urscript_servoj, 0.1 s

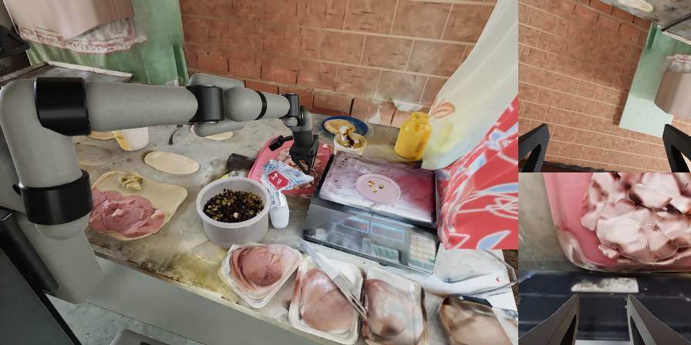R joints -75 37 -86 -32 0 -6 -66, 510 -471 93, -3 -26 -97, 100 -6 -2, 37. L joints 34 68 128 -141 18 -47 -79, 273 257 444, 94 5 -35, -16 94 -29, 89. Camera -285 -588 681, 75 26 -61, 33 -94 0
servoj([-1.3032, 0.6395, -1.5032, -0.5546, -0.0027, -0.1126, -1.1487]) # right
rq_move(151) # right
servoj([0.5911, 1.1912, 2.2256, -2.4654, 0.3136, -0.8245, -1.3795]) # left
rq_move(3) # left

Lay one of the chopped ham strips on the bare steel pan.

servoj([-1.2818, 0.6270, -1.4893, -0.5324, -0.0171, -0.1156, -1.1286]) # right
rq_move(146) # right
